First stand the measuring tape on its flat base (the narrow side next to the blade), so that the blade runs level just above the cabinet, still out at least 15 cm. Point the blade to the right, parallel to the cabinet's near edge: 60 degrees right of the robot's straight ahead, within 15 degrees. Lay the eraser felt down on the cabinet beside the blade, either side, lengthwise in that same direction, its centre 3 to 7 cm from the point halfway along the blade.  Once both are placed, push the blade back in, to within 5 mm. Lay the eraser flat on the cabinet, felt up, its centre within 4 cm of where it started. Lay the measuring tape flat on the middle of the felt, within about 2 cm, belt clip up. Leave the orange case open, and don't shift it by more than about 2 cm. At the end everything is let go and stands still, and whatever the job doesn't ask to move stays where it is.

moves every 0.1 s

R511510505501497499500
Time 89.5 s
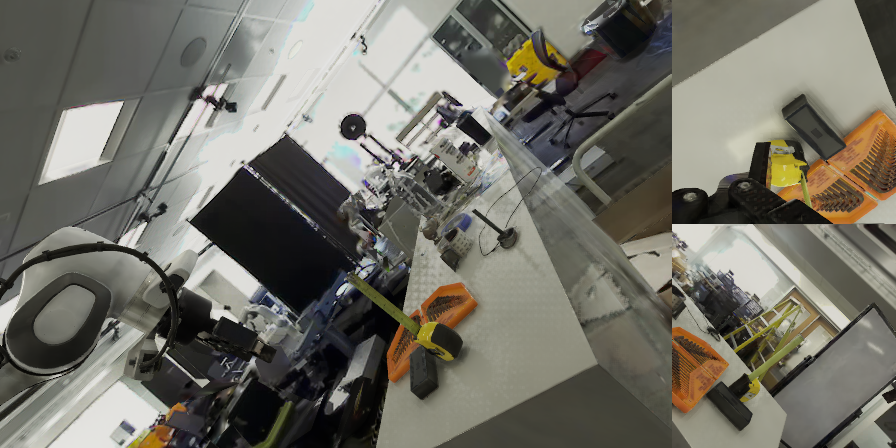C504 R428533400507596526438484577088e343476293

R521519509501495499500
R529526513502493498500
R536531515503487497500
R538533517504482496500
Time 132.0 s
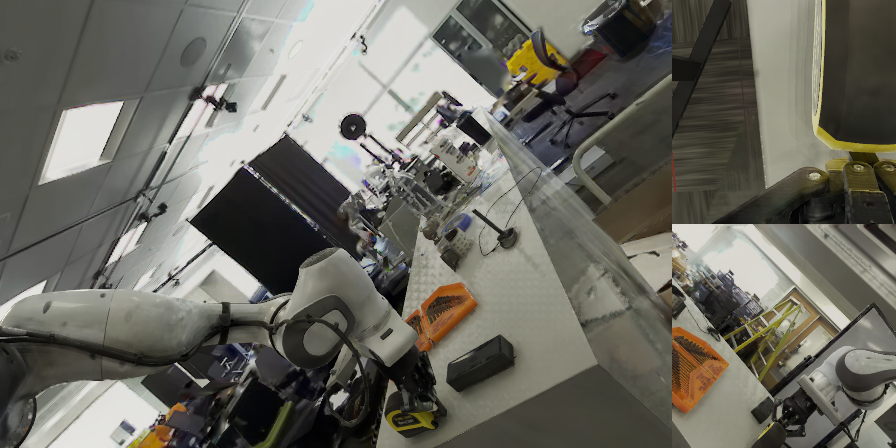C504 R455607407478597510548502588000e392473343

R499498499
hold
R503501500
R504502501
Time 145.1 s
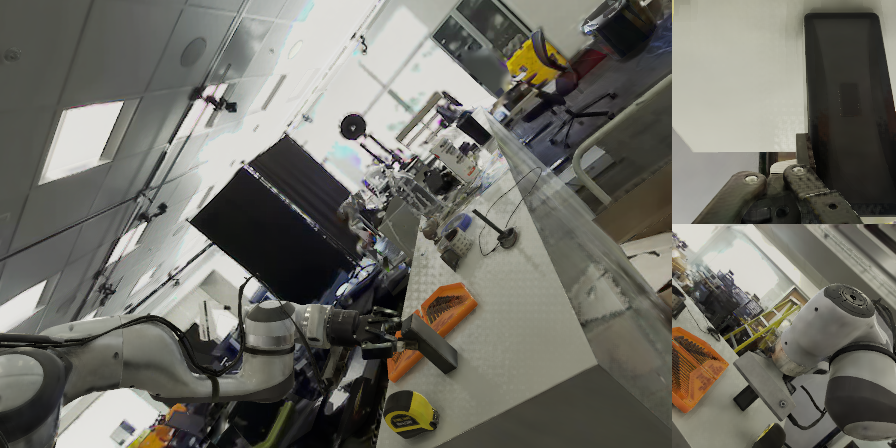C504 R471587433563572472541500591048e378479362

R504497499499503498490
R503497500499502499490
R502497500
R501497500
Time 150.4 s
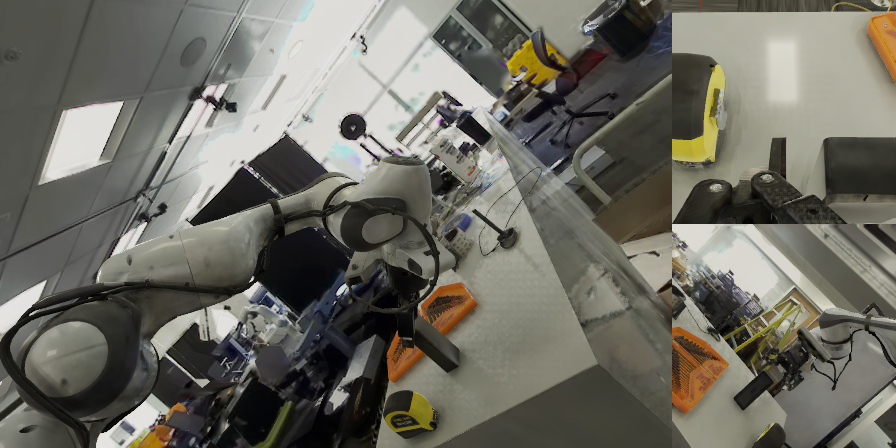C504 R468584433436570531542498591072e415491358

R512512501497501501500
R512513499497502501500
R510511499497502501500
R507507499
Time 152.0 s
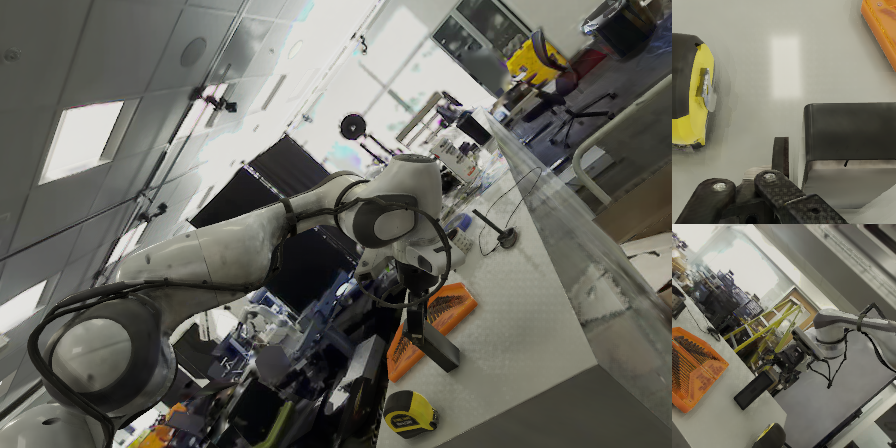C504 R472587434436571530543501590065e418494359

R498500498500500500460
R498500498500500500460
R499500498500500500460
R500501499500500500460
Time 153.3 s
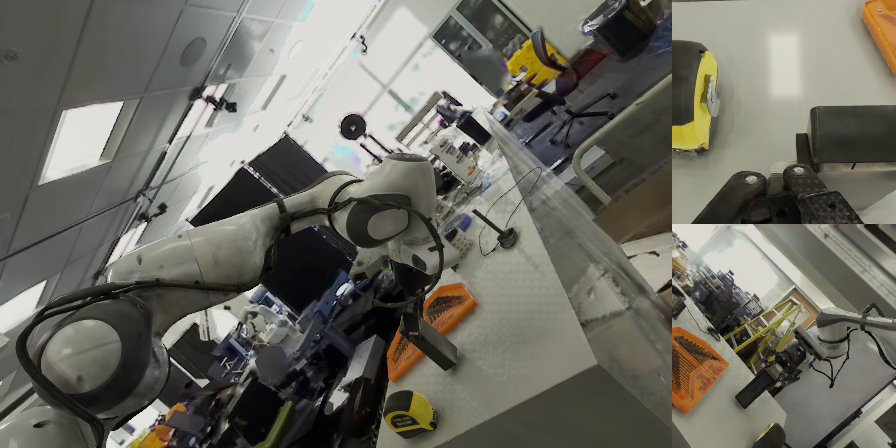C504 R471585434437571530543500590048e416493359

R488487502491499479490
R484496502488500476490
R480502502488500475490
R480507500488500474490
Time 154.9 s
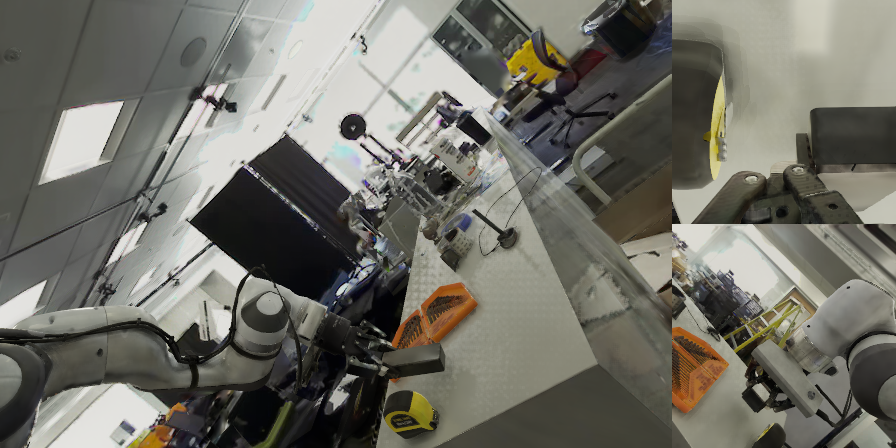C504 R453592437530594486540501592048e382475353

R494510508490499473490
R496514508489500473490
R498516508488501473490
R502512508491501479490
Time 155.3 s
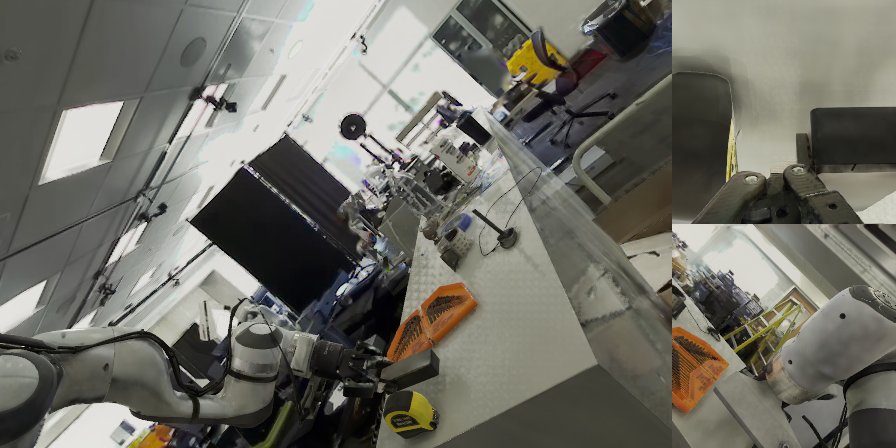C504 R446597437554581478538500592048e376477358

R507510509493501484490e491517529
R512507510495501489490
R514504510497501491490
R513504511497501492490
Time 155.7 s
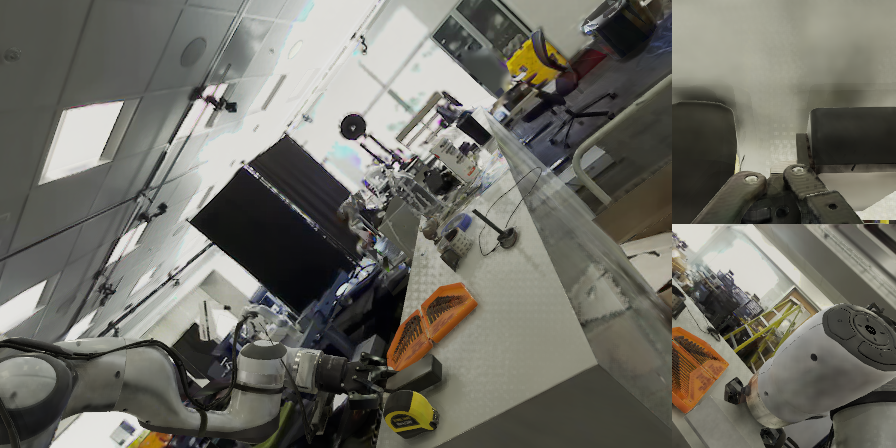C504 R446601437560576475538500592048e374480363

R511504511497500493490
R510505511497500493490
R509506512497500494490
R509505512498500494490
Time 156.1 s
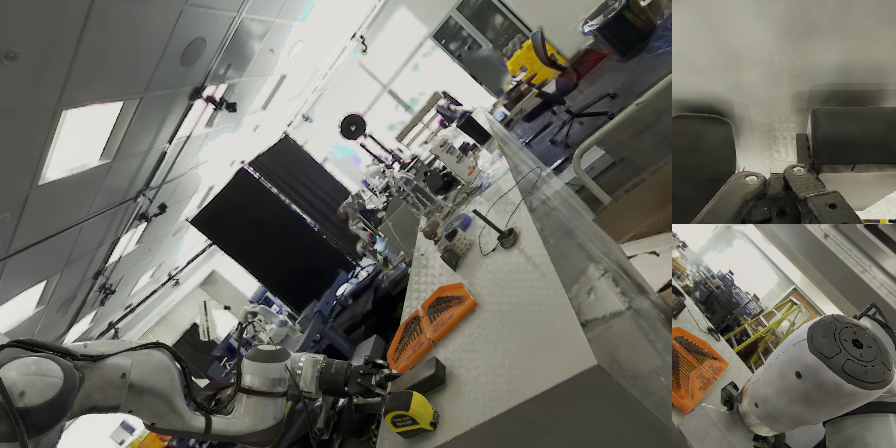C504 R446603437562574474538500592048e374481365

R509502512498500494490
R509500513498500495490
R509498513499500495490
R508497513499500496490
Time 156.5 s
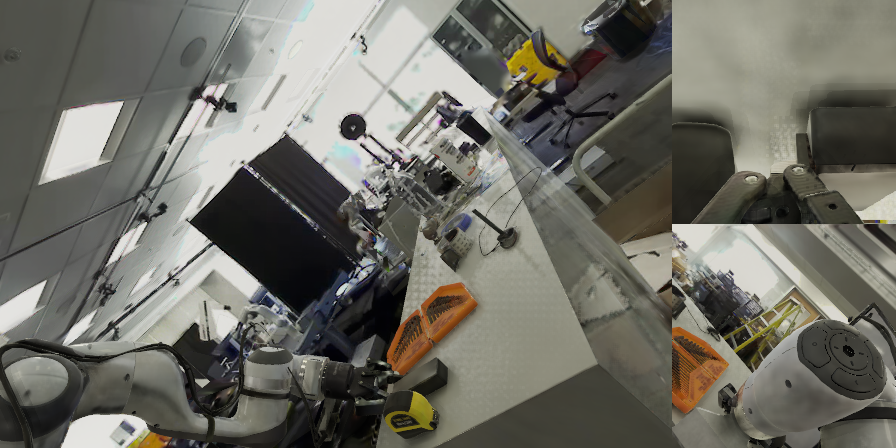C504 R446605437563573473539500592048e373482366

R508497512499500496490
R508497512498500496490
R508497510498500496490
R506499508499500497490
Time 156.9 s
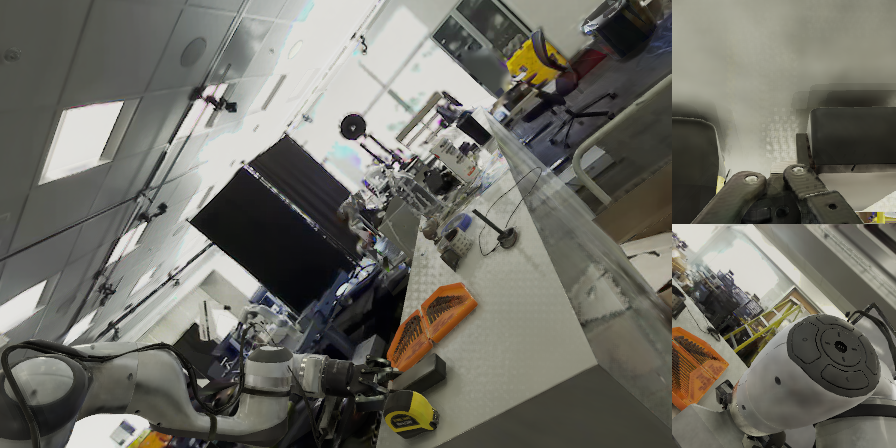C504 R447604439565571473538500592048e373483368

R505500505
R503500501
R501499499
R500498498
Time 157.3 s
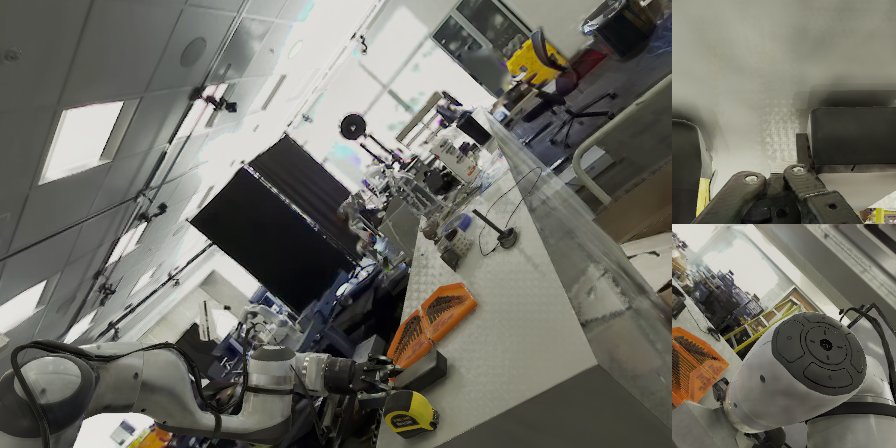C504 R448604440566570473539500592048e373485369

R499498498
R498498498
R498498498
R498498498
R498498498
R498498498
R498498498
R498499498
R498500497
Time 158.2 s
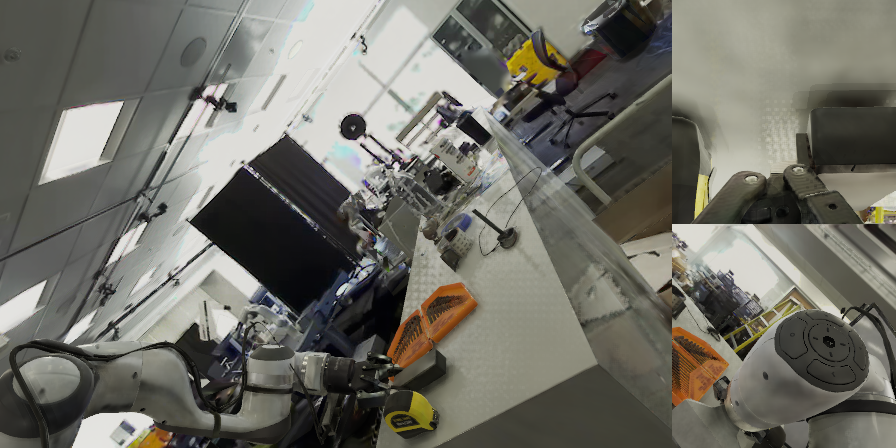C504 R448604440566570473539499592048e373484369

R498501497
R499501497
R499501498
hold
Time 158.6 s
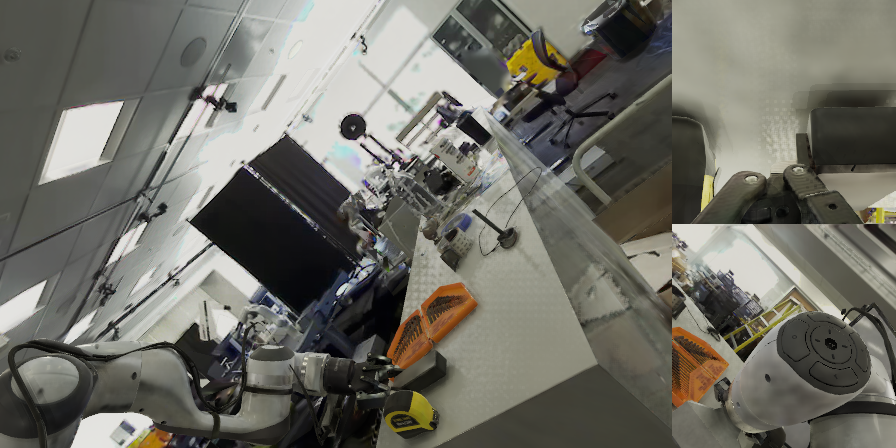C504 R448604440565571473539500592048e373484369

hold
R500500500500500500540
R500500501500500500540
R500500501500500500540
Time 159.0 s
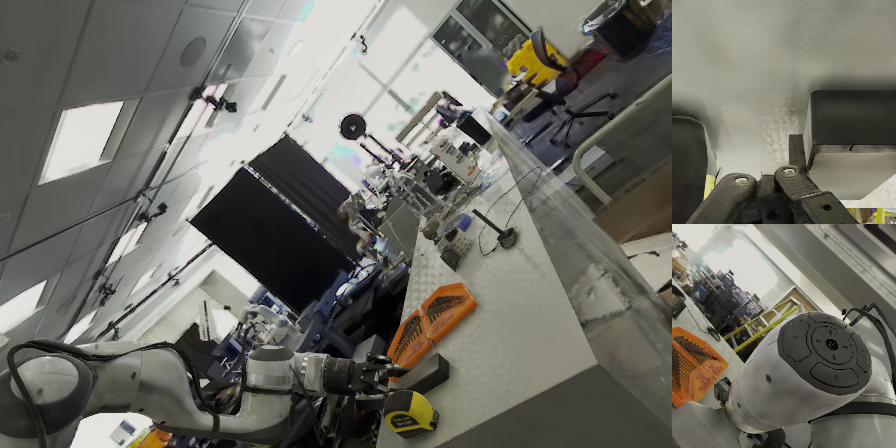C504 R448604440565571473539500592055e373484368

R500500501500500500532
R500500501500500500524
R500500500500500500514
R500500500500500500505
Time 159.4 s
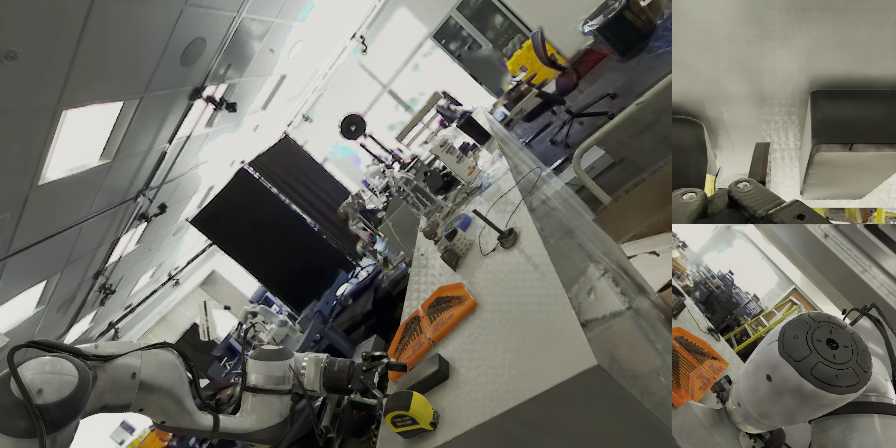C504 R448604440565571473539500592088e373484368

hold
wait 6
R495481502
R491461504
R486439505499498503500
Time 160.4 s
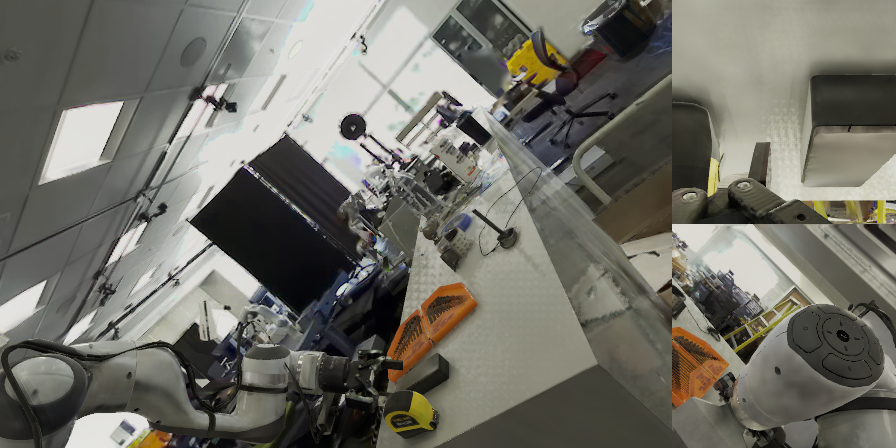C504 R447601440566570473539500592088e373483367

R483424505498495505500
R484429500496491512500
R486440495495487517500
R490459489493484520500
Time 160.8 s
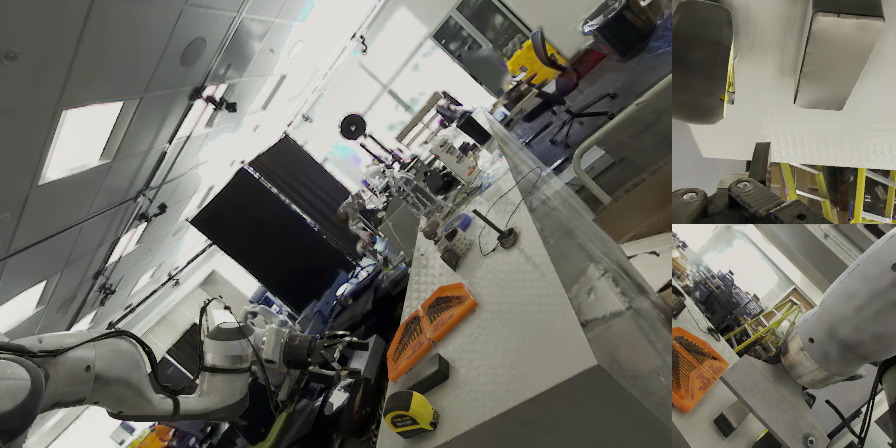C504 R443578441562575477529506595088e375475353

R494473485492482522500
R496485482492482522500
R498491482492482523500
R498494484493481523500
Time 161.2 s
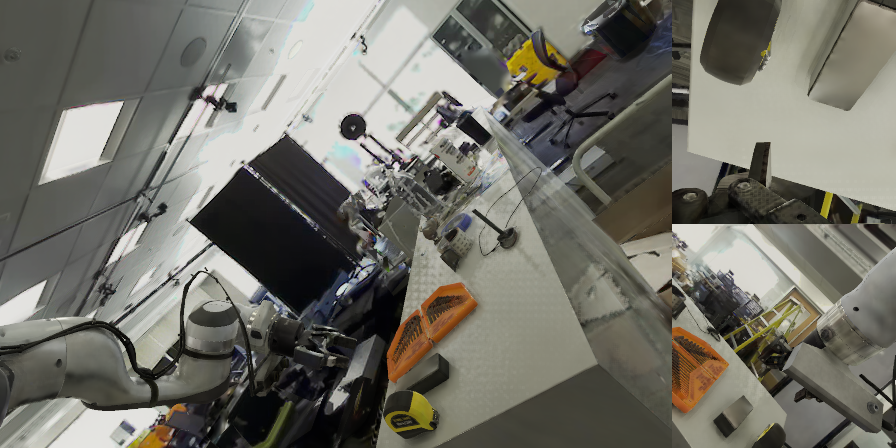C504 R442572437549585479510518598088e378471343

R498495486493481523500
R499496487494481522500
R500497487494481522500
R500497486494481522500
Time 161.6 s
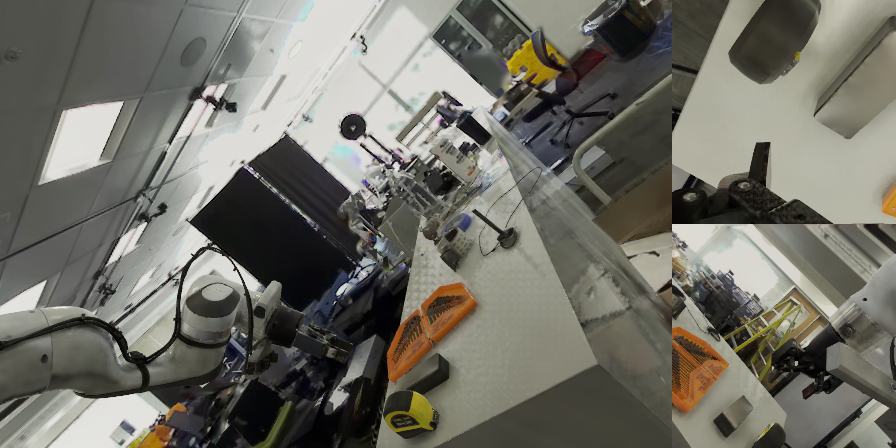C504 R442570433534592481486525596088e380470338

R501497486493481522500
R501496487493481522500
R503495489493481521500
R504494491493482521500
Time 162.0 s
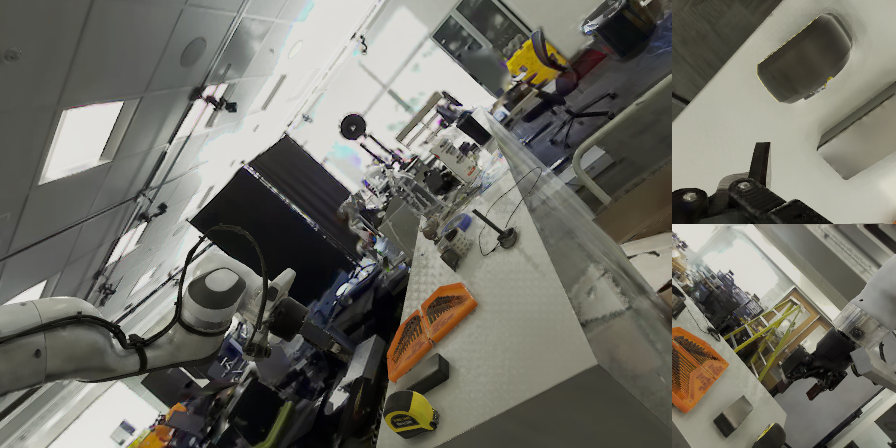C504 R442569427518596479463526589088e381469336

R505494492493482521500
R506496493493482521500
R508498495493482520500
R510501496493482520500
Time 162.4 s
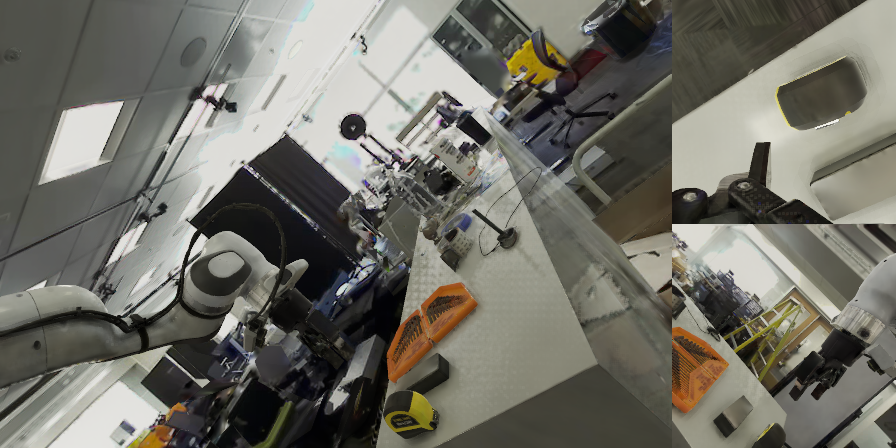C504 R441568422503597475444522580088e382469337

R511502497492482520500
R512504498492482520500
R512505498492482520500
R512510499492482520500
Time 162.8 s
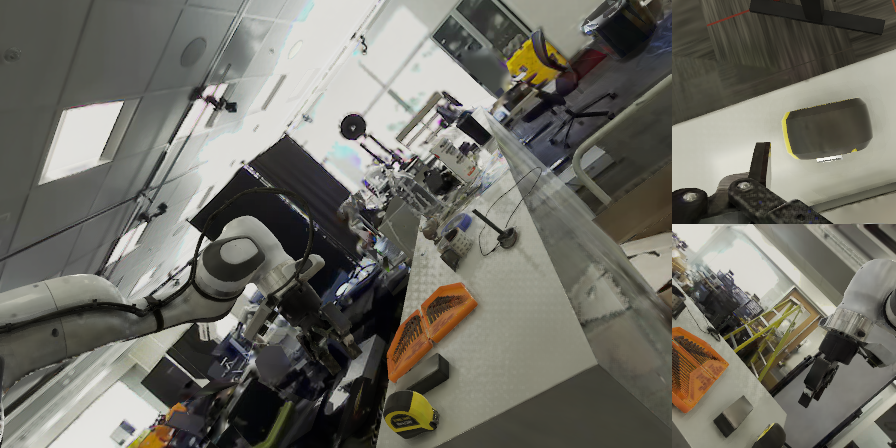C504 R442568416487593466424513564088e384472344

R513513499492482520500
R512520502494486515500
R512523506496491510500
R510524509497495507500
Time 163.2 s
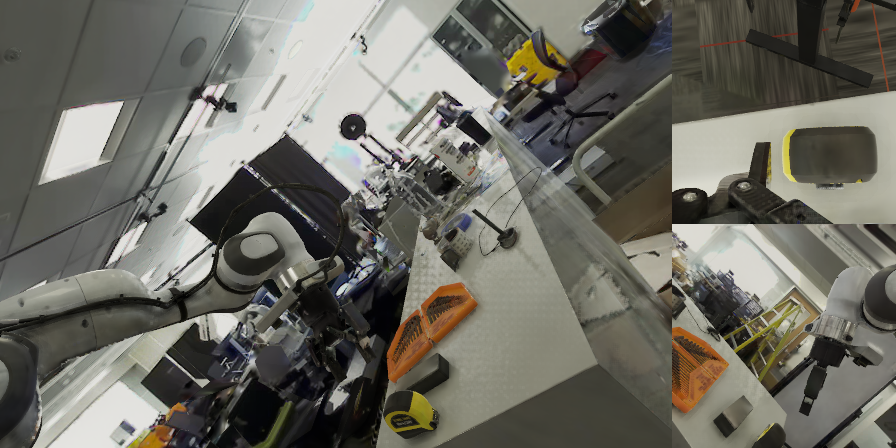C504 R443572413480589459415505552088e386475351

R507521509498497505500
R507517510499498504500
R507514510499498503500
R508513510
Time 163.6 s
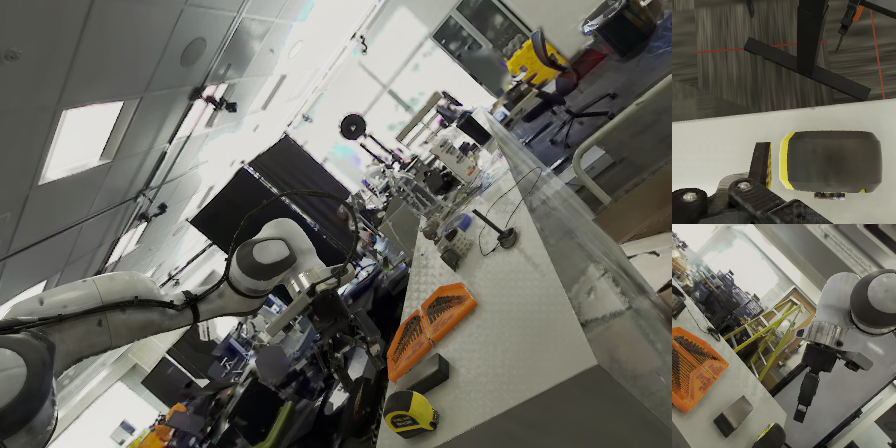C504 R443577413478587456413502549088e387477355

R508513510500499502500
R508514510
R508513510500500502500
R508511511
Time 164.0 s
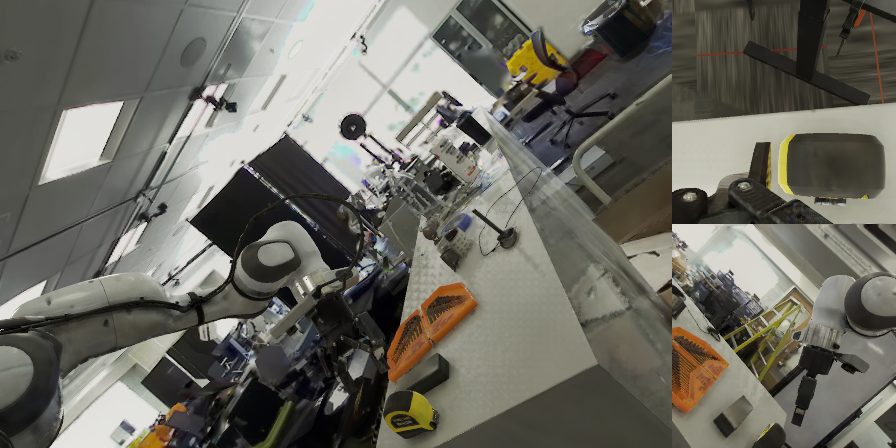C504 R443579412477586455412501547088e387478356

R508508511
R509506512e508507509
R508505512
R509505511
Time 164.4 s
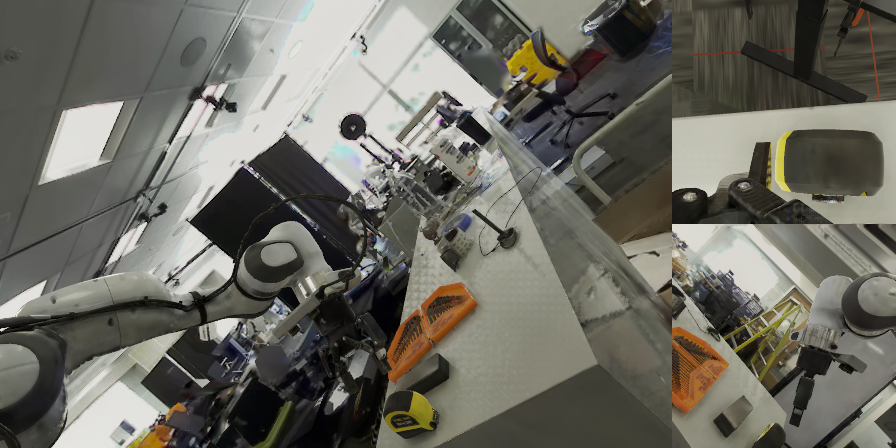C504 R443580413476586455412500547088e388478357

R508505509
R505504507
R502503505
R500501503
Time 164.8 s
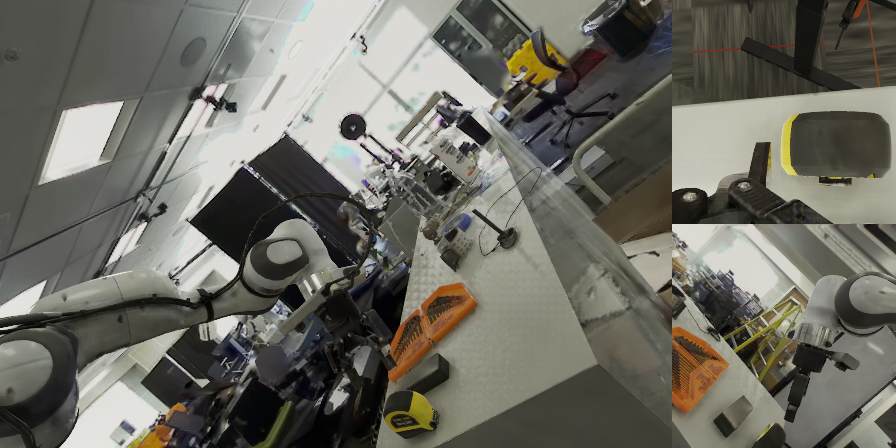C504 R445581415476586456412501548088e390480359

hold
R499498499
R499498498
R499498497
R498498497
R498498498
R498498498
R498498498
R498498498
R498498499
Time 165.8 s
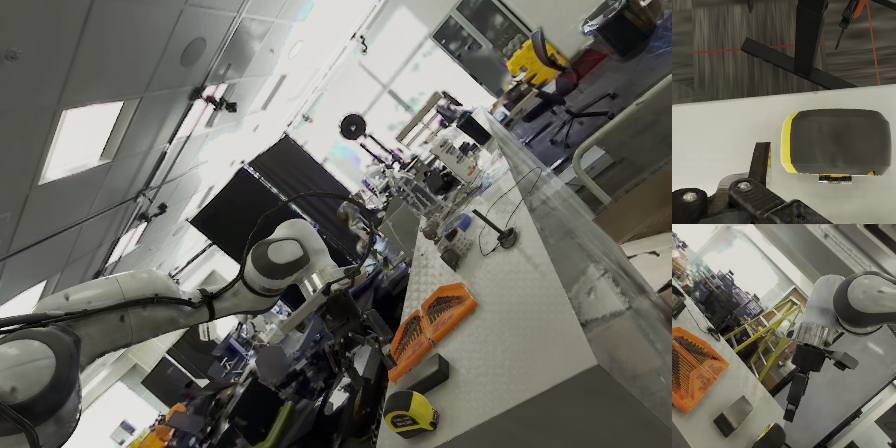C504 R445581416476586455412501548088e390480360

R498506498
R497514497501502500500
R496521496
R497527495
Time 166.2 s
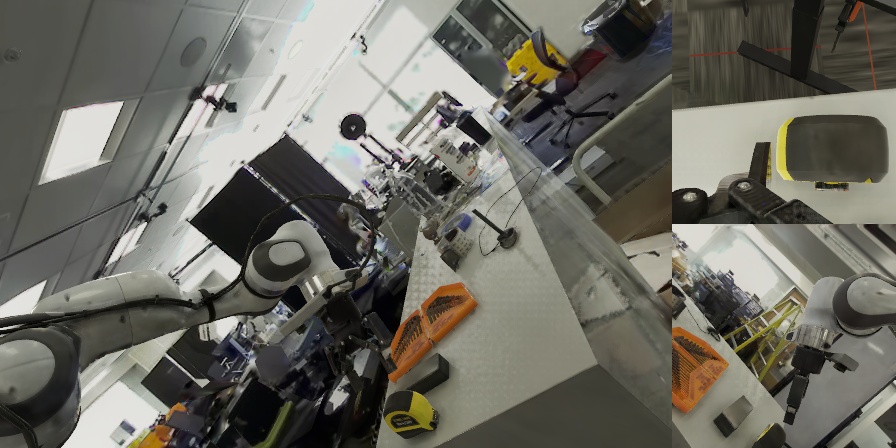C504 R444583415475586455413499549088e390480359

R499531496
R500534497
R501535498
R501536499
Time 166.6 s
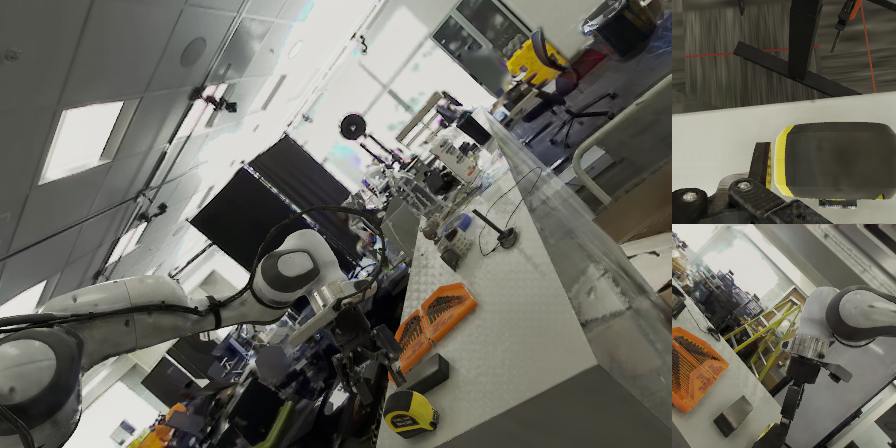C504 R443589413474586456413499549088e390480360

R502529501
R502527501
R503525501
R503524501
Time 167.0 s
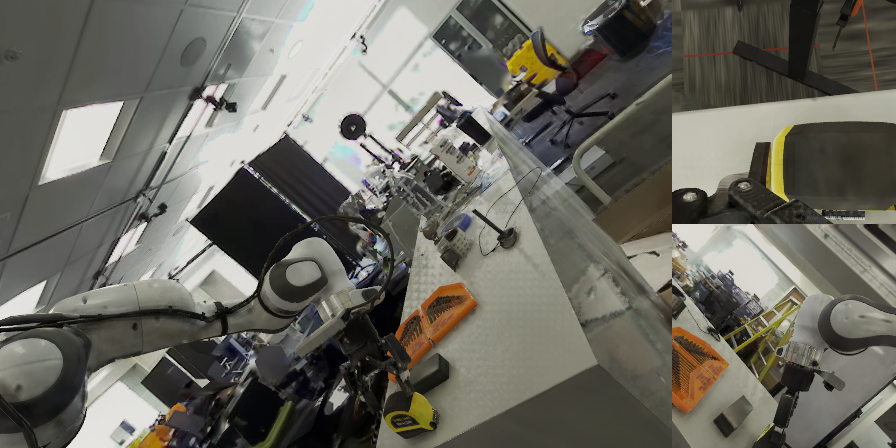C504 R442594412474586456413499550088e390481361

R503521501
R503520501
R504520501
R504520501
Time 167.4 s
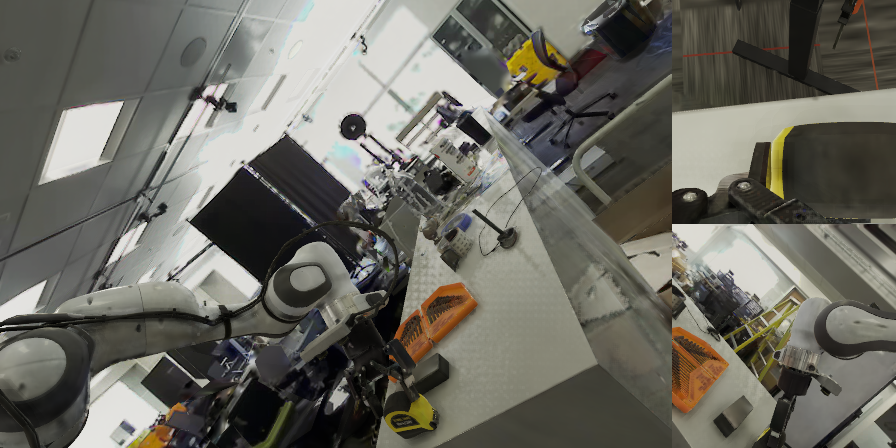C504 R442596412474586456413499550088e390481362

R504521501
R503521501
R504518501
R504516502
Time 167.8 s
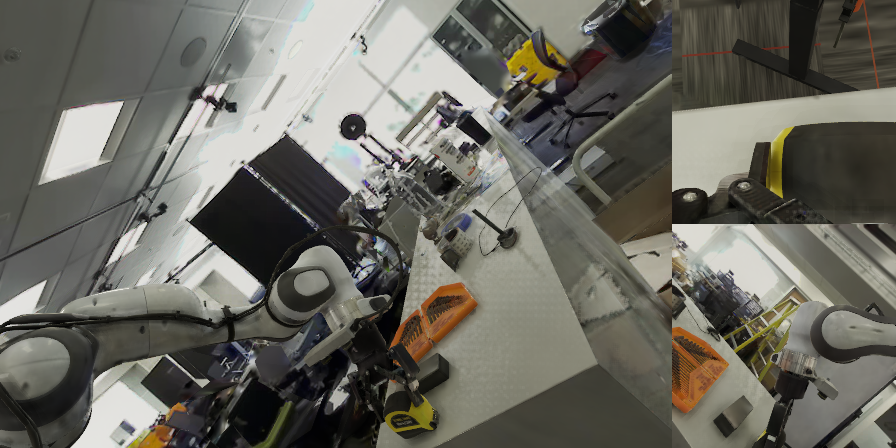C504 R442599412474586455413500550088e390482363

R504513502
R504512502
R504511502
R504511502
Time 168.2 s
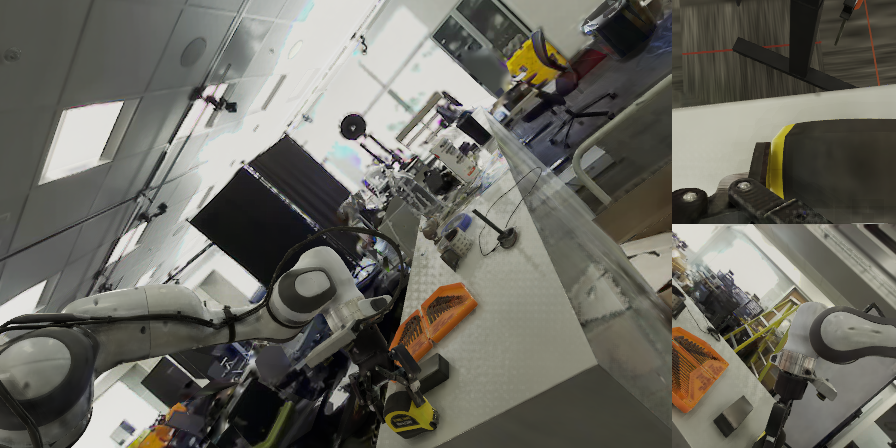C504 R442600412475586456413500550088e390482363

R503510501
R502507501
R502504500
hold
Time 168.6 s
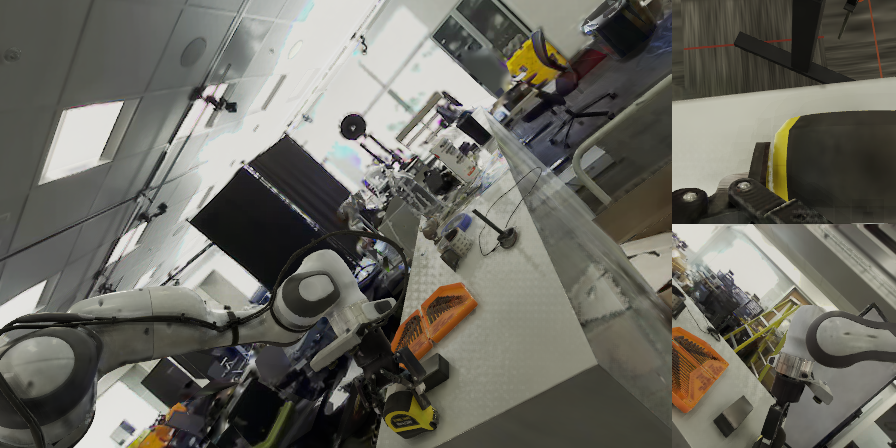C504 R443603412475587456413500550088e390483363

hold
hold
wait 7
R500498501500501500460
R500498501500501500460
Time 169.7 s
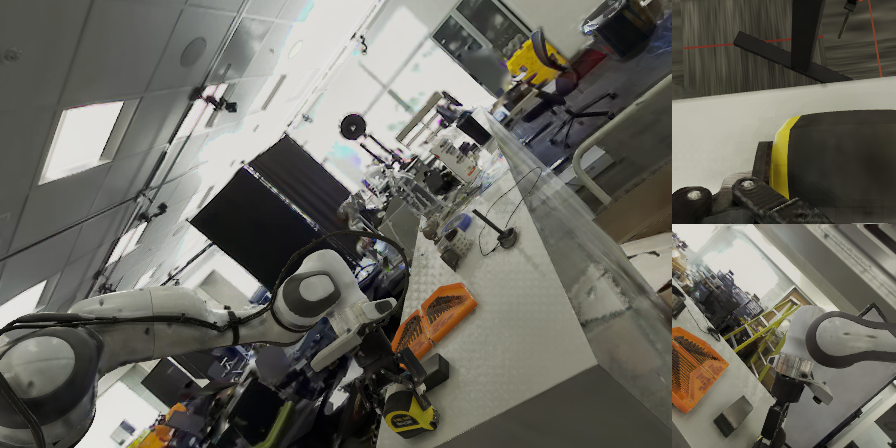C504 R443603412475587457413500550085e390483364

R500498501500501500460
R500498500500501500460
R500498500500500500460
R500498500500500500460
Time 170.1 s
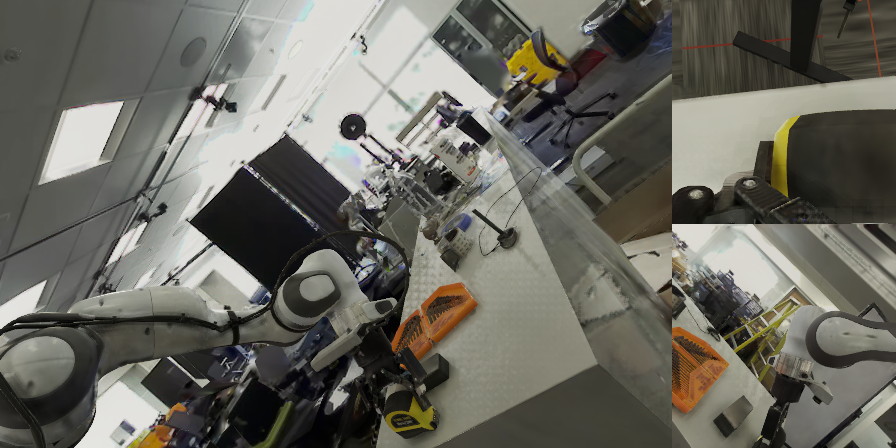C504 R443603412475587457413500550084e390482363

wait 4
R501488503503499499490
R502477506507498498490
R504473510515496496490
R504474513521494495490
R503479511524492494490
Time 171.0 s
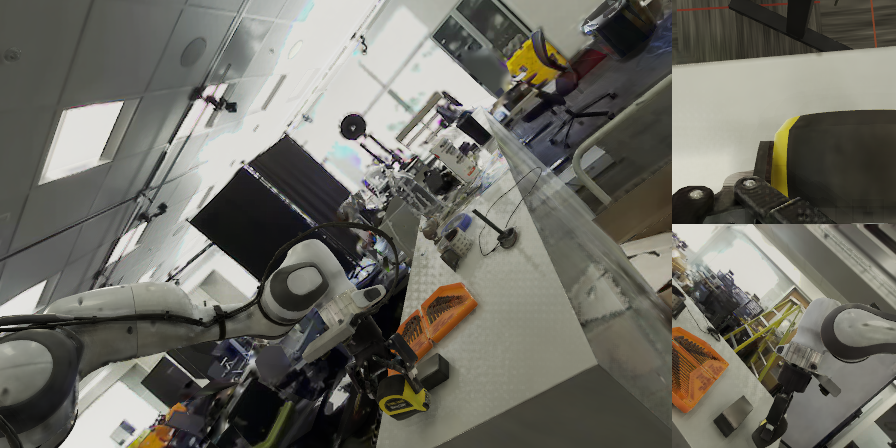C504 R445597417479592466412498548084e390480359

R500485508526492494490
R498489507526491494490
R496492507527491495490
R495493508527491495490
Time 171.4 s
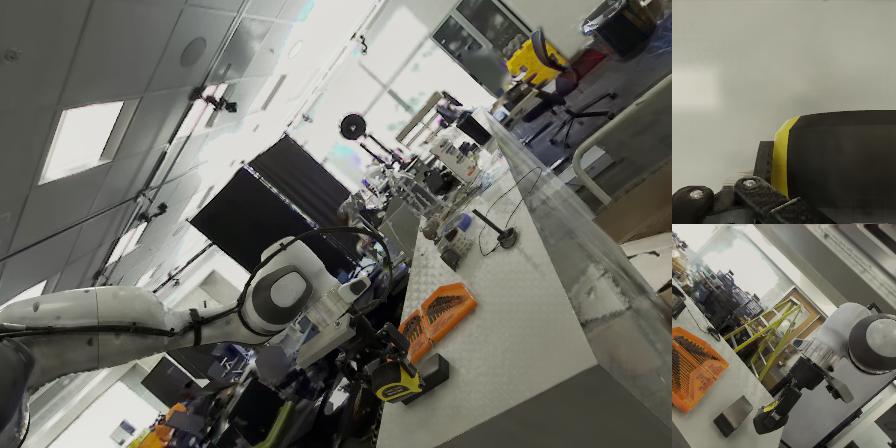C504 R448592423488599492408492539084e387473346

R496493509527491495490
R497493509527491494490
R498493509527491494490
R499493509527491493490
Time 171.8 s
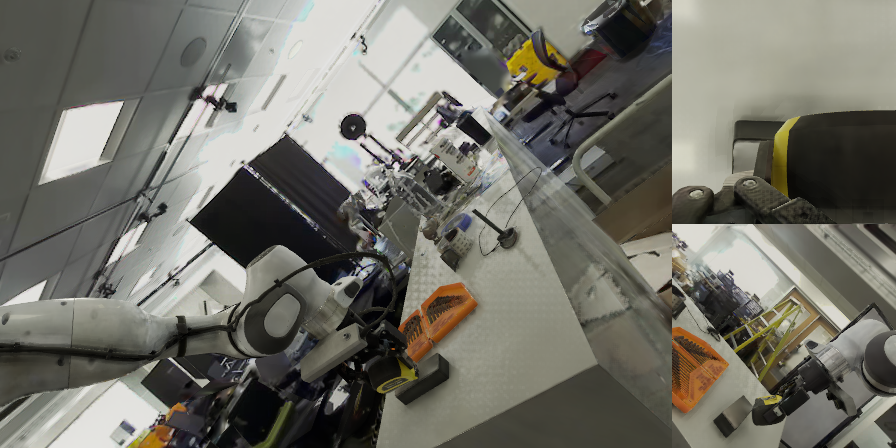C504 R449590428493598518405488529084e385470337

R500493509527491493490
R501493510526491493490
R501493510526491492490
R502493511526492491490
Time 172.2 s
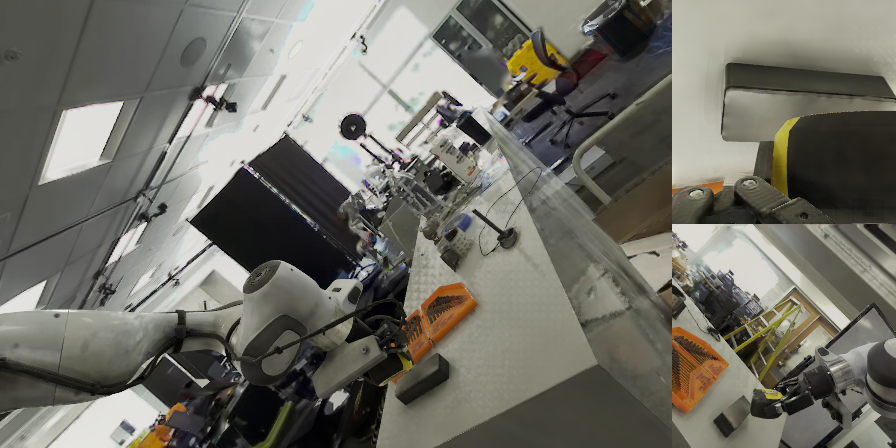C504 R450588432496590544403486519084e384469333

R502493512525492491490
R502494512525492490490
R504495513524491490490
R506498513524492489490
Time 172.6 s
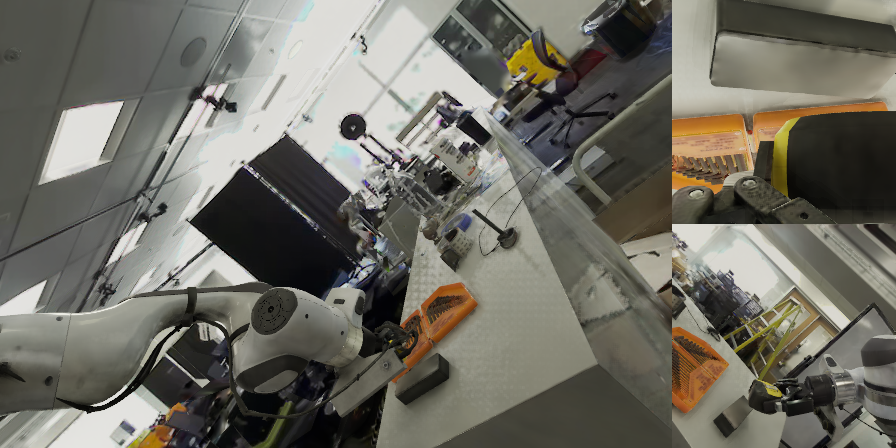C504 R450586436498577564401488510084e384469333

R506501514524491490490
R507509516524491491490
R509515517523491491490
R510515512517493493490
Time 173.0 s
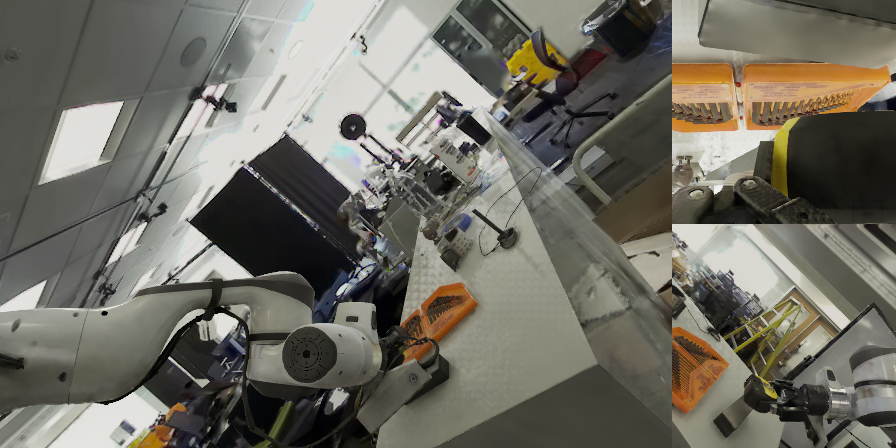C504 R450587441497556583400495500084e386470337

R510519507510496494490
R508519505504497496490
R506516505502498497490
R505514505502498497490
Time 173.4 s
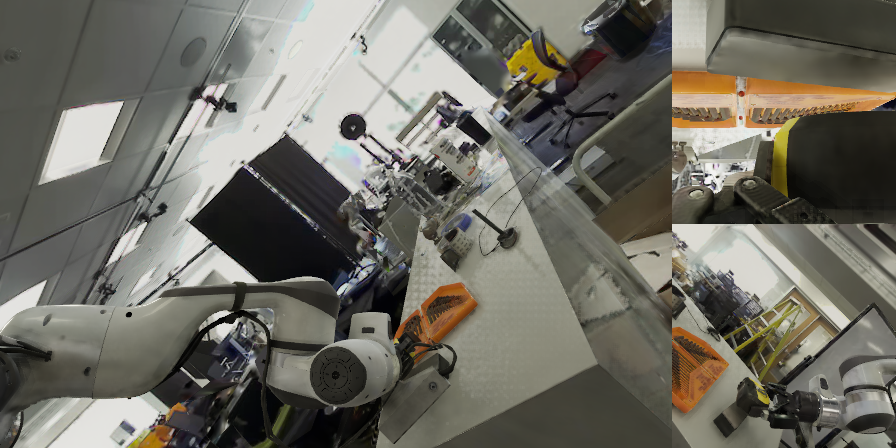C504 R451591441496551586400497497084e388472343

R506513504502499497490
R506513503
R506514502
R505513502
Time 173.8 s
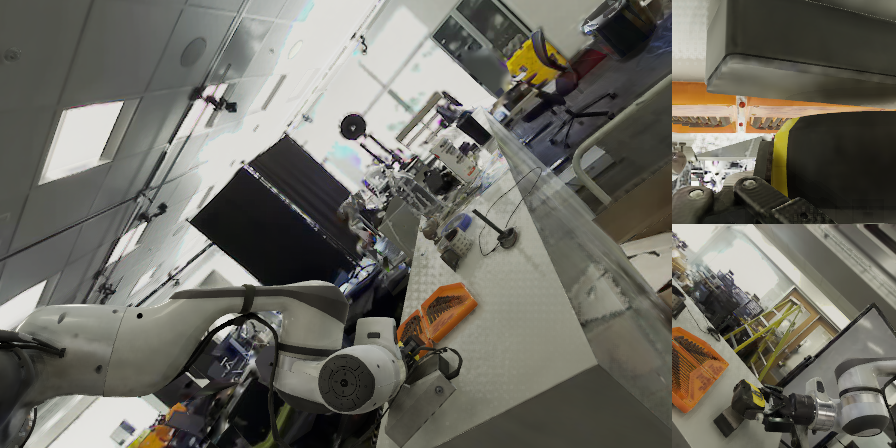C504 R451594442497550586400499497084e389473346

R505510502
R505507501
R505505501
R505503501
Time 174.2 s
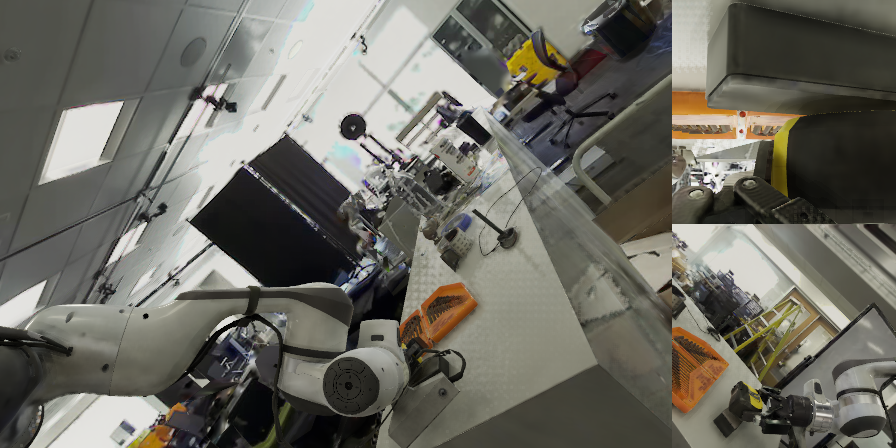C504 R452596442497551586400499497084e389474348

R505503501
R504503501
R504503501
R503503500
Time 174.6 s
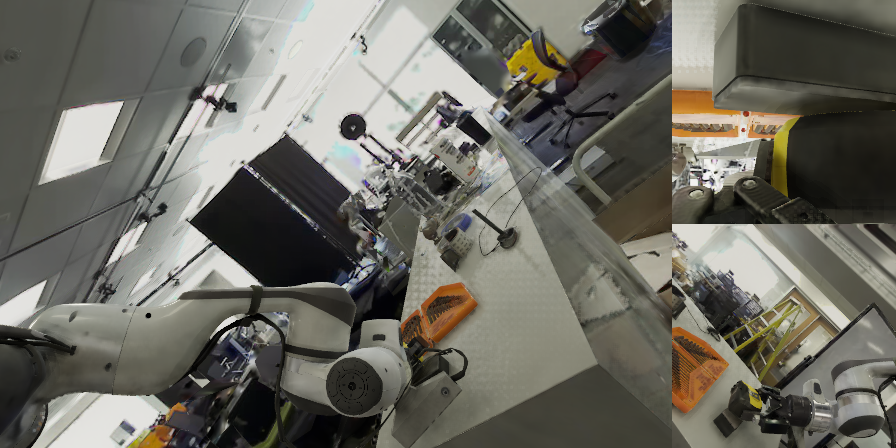C504 R452596443497550587400500497084e390474348

R502502500
hold
hold
hold
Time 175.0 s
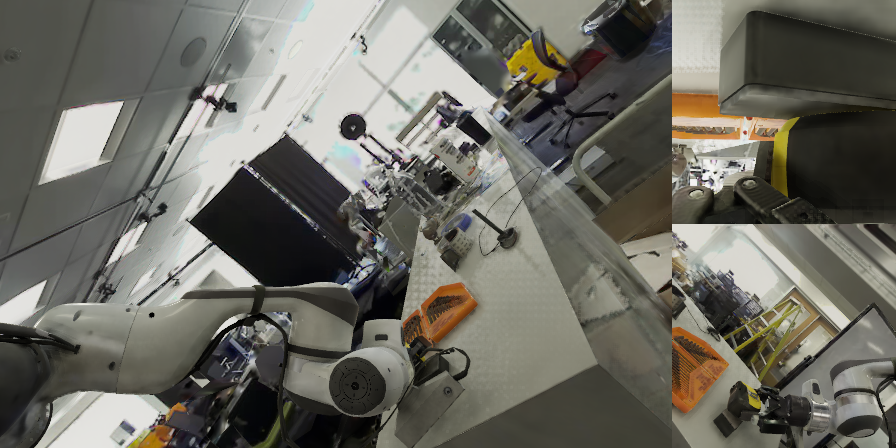C504 R453597443497550587400500496084e390475349

hold
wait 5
R499499500500500501514
hold
hold
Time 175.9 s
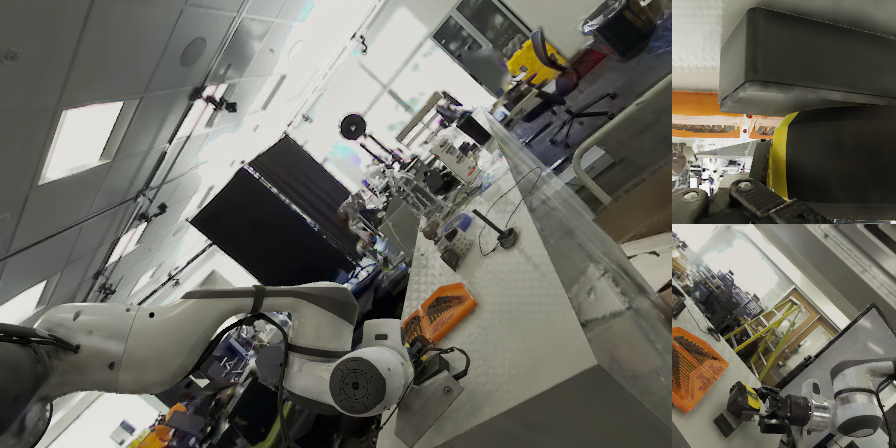C504 R453597443497550587400500496087e390475349

hold
R498502497
R497503497
R497504497
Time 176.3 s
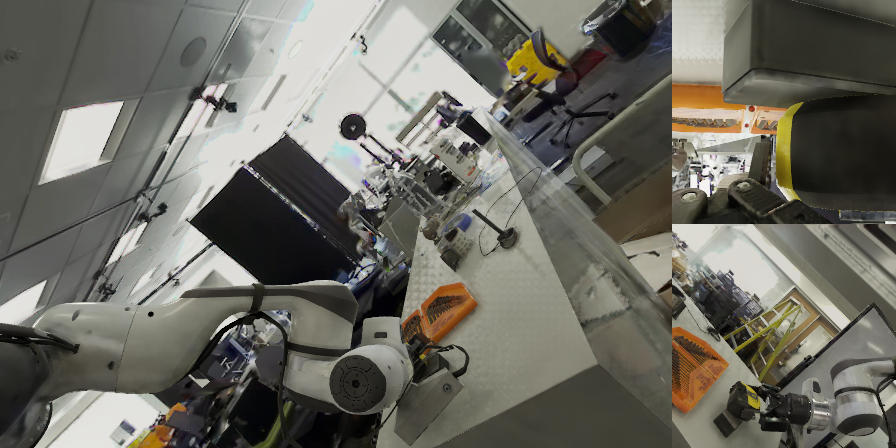C504 R453596443497549587400500496088e390475349

R497504497
R497504497
R497503497
R498498489
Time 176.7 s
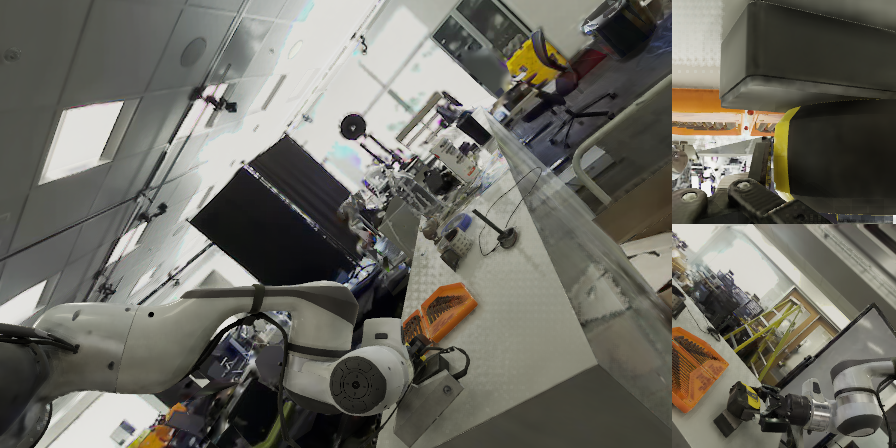C504 R453596443497549587400499497088e390475349

R499493482
R500482468
R502473456
R501465459493500499500
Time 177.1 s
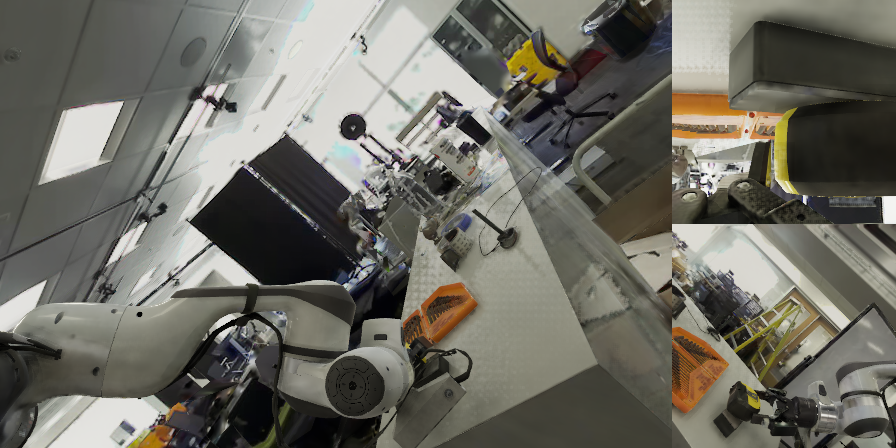C504 R454595435496552585400499496088e389472343

R500461467486501498500
R498459482481501498500
R496460495479500498500
R494458503478500498500
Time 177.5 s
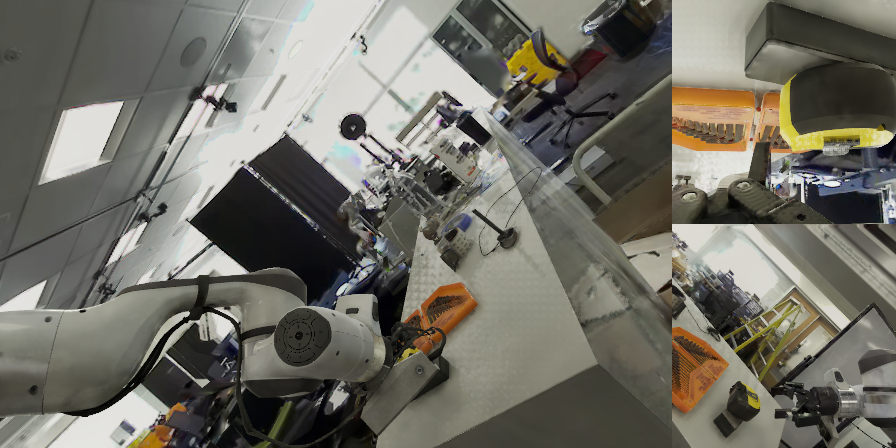C504 R454584428495567574400498495088e386468327

R496460506478501497500
R499468506484502497500
R502457505490502497500
R505447502493502498500
